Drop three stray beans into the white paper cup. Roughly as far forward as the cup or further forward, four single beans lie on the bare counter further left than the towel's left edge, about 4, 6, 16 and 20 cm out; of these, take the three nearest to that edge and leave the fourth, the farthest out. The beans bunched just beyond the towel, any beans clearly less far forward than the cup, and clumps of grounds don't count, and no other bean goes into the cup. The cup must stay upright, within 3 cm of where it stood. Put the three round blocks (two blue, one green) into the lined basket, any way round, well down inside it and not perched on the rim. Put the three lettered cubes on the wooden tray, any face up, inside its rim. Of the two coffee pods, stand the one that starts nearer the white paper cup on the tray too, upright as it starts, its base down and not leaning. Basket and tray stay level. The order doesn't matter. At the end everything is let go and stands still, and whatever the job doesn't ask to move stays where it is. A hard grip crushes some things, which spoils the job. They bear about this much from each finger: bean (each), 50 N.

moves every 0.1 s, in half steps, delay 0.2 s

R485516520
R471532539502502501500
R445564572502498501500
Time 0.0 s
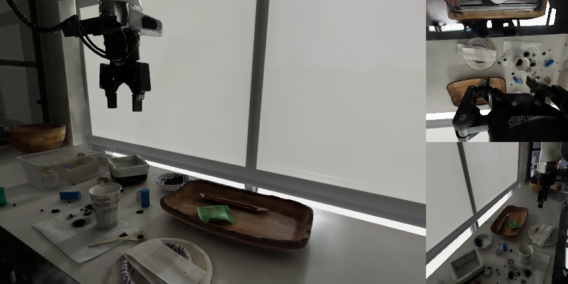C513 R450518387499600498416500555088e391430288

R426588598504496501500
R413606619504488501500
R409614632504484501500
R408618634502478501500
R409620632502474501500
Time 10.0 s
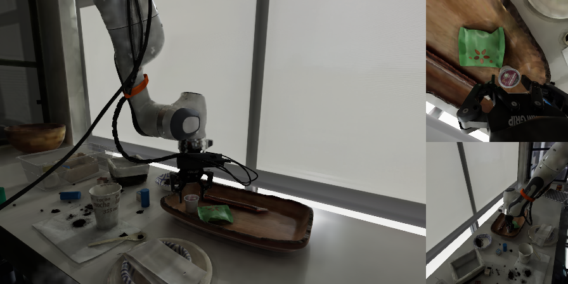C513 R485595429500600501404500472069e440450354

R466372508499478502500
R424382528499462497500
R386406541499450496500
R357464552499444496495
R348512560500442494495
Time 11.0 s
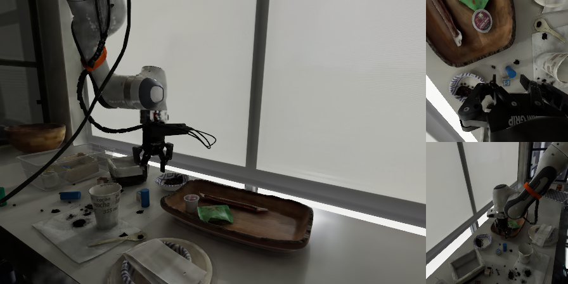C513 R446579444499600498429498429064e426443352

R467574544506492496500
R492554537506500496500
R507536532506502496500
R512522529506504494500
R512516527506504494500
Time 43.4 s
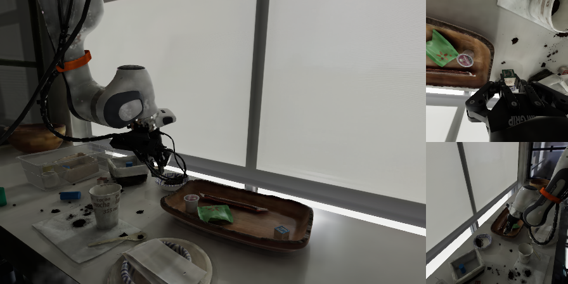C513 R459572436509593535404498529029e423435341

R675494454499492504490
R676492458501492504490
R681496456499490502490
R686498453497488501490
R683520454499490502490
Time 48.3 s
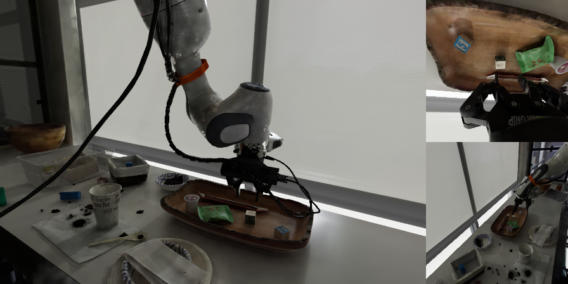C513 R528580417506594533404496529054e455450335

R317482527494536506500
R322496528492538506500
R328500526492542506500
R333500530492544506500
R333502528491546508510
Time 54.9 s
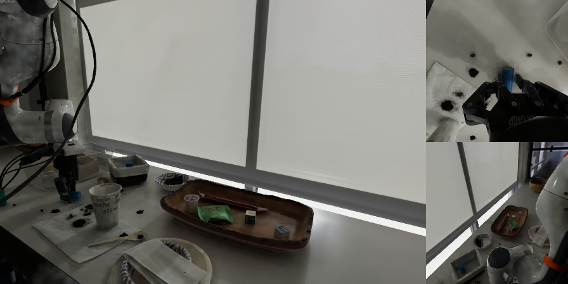C513 R372604448500600500484500599034e397454371

R501494498500502500472
R501496498500500500472
R501496496500500500472
R501496496
R501496496
R501496496
R501496496
R501496496
R501496496
R501496496
R501496496
R501496496
R501496496
R501496496
R501498496
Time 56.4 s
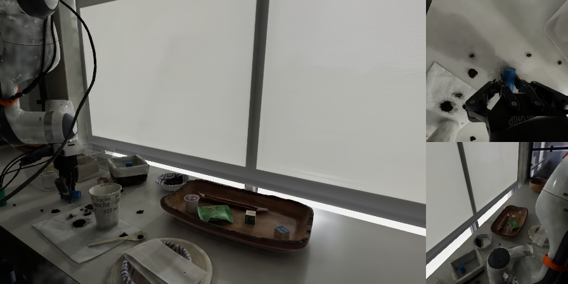C513 R372604448500600501484499599029e397455371

R501500496
hold
hold
hold
hold
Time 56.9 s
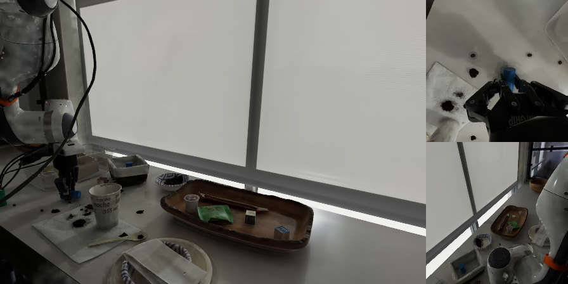C513 R372604448500600501484499599028e397453369

hold
R499478496
R499456491496500499490
R497408491498496499490
R497370489496494501490
R504332501497486501490
R513312511499478502490
R536324537499472502490
R554344560499468504490
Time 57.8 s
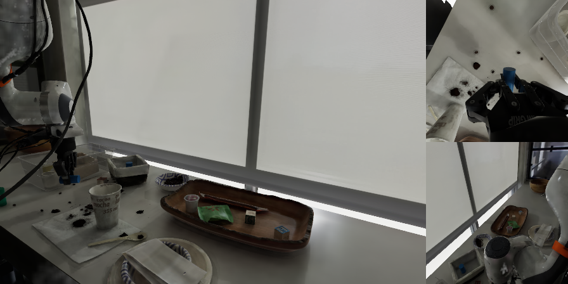C513 R373586450501600502481498598028e398446362

R578392591497464503490
R594432617497462503490
R601468636497460503490
R600490650496460501490
R592530656496460501490
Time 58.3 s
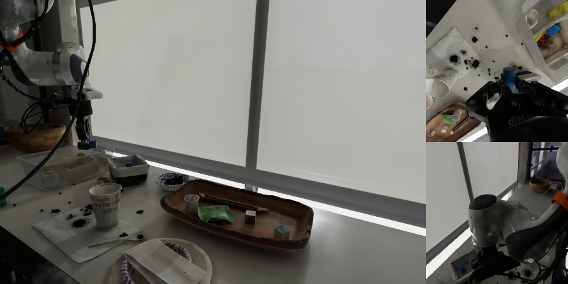C513 R387558463504600506463495593028e403439354

R588562657496460501490
R565614637499462502490
R546654618502466501490
R519670584501472503490
R499670561504478501490
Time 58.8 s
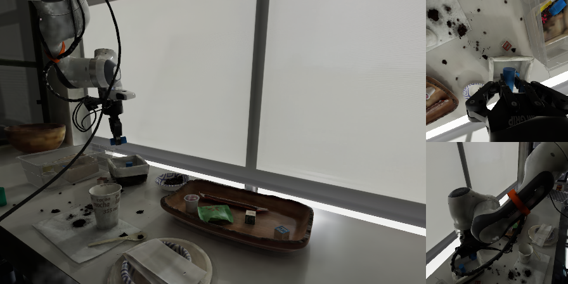C513 R406563485503600508445495583028e409452368

R492638544503484503490
R493606535504490501490
R496570530502492501490
R497550528502494501490
R495532522
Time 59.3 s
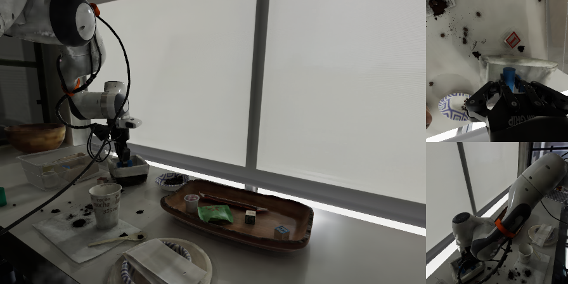C513 R407589490502600508438495578028e412467379

R493524516499496502490
R493518515499496502514
R493516515499496502513
R493516515499496502513
R493518515499496502506
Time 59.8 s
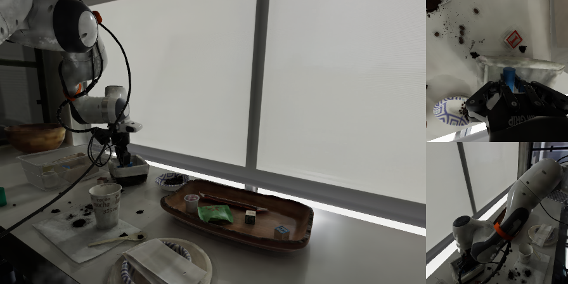C513 R407592491501600508438494578032e412470381

R493518515
R494516511
R498512508
R499506504
hold
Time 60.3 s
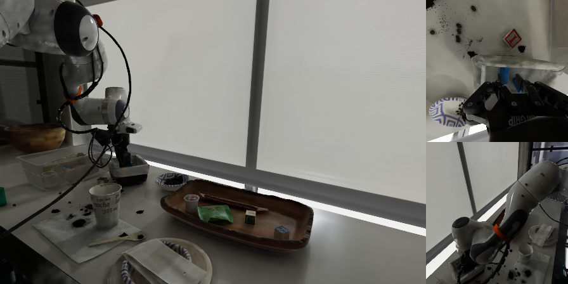C513 R406594493501600508437494577042e411472382

hold
R499496496
R500498494
R500498494
R499498496
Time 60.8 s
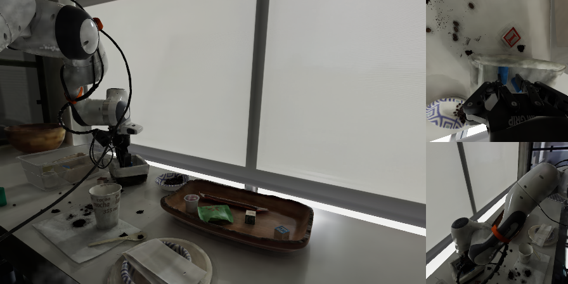C513 R406594493500600508437494577042e411473383

R501498496
R501498498
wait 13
R498476493
R495450490497502501500
R493398489
R491356489497498501500
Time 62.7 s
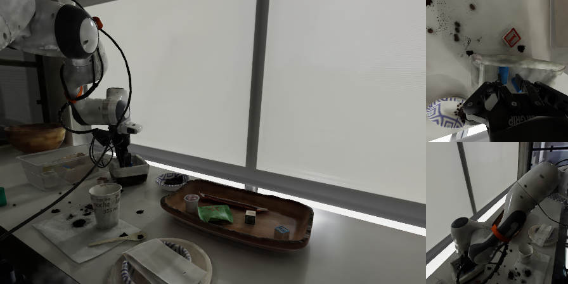C513 R406593493500600508437494577042e411471382

R467328472497500501500
R445318457497502503500
R401358428
R371402405499502502500
R353466383
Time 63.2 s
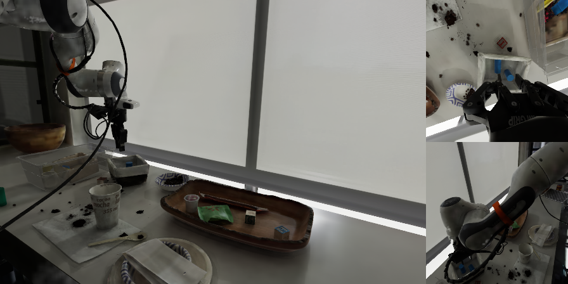C513 R401566492499600507438495578042e408460375

R349510369497502497500
R352536366497502497522
R357542371499502497522
R359542376501502496519
R360536381503502497511
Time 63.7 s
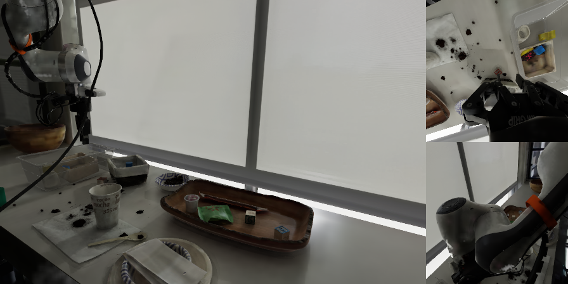C513 R373559472499600502436498577049e400446363

R359534385503502497500
R358532387
R359538391505502497500
R360546393505502497500
R381566413506502500500
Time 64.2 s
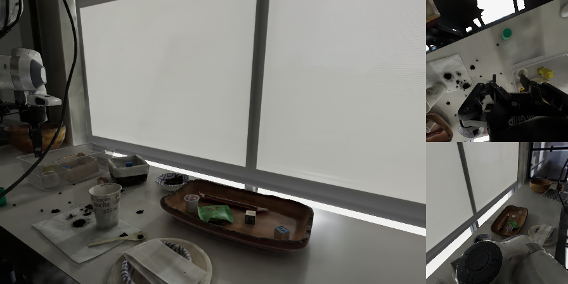C513 R343566448500600497436502577064e391442357

R402582432508504501500
R439586468508504501500
R466584493508502502500
R484558511508502502500
R492536518508502502500
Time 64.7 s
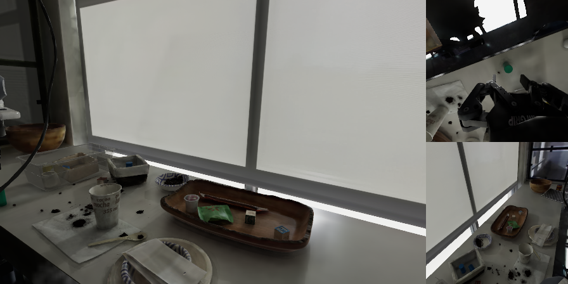C513 R324577431502600496436504577064e384443356

R492518518510502503500
R487508519510502503500
R486506517510502503500
R487506515508502502500
R490508511506500502500
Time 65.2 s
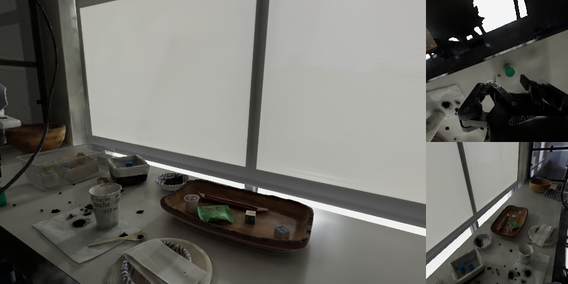C513 R324582431501600496437504577064e383446359

R492508506
R493506502
R494502498
hold
hold
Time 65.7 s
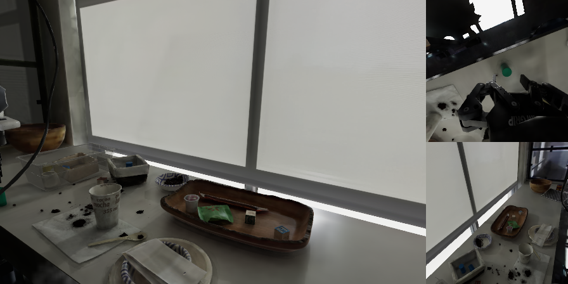C513 R323583433500600499437501578064e383447360

hold
R503498503
R503498503
R503498503
hold
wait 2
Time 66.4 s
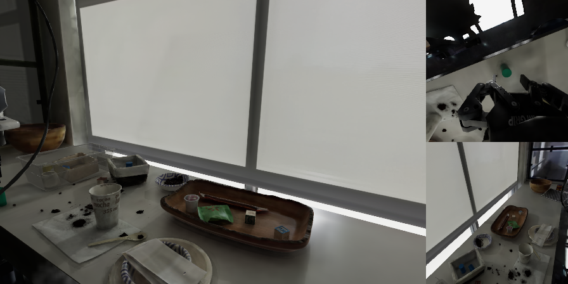C513 R323583433500600499437501578064e383447360

hold
R496512505502500501500
R495526509
R495542509
R495558509
R498560508
R499556508
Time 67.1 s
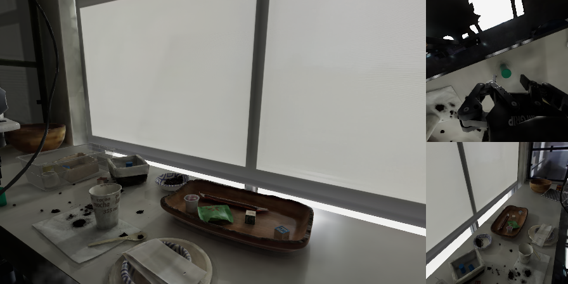C513 R322585433500600500437500577064e383448361

R499540510
R497524510
R497512510
R498506508
R498504506
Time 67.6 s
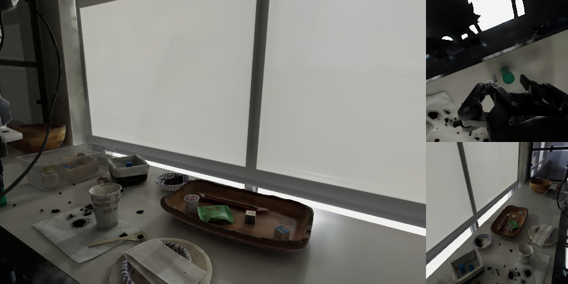C513 R322593433499600499437500577064e382452365

R499506504
R497512501503502499460
R497520501503502499460
R500516500501500498460
R502512501500500500460
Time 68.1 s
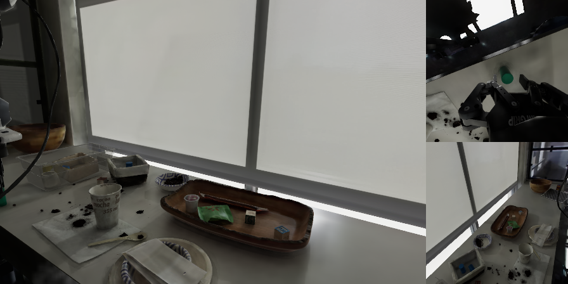C513 R322594434500600501438499578052e381452365

R501504503500500500460
R501500503500500500466
R502500501500500500471
R502500501500500500471
R502500501500500500471
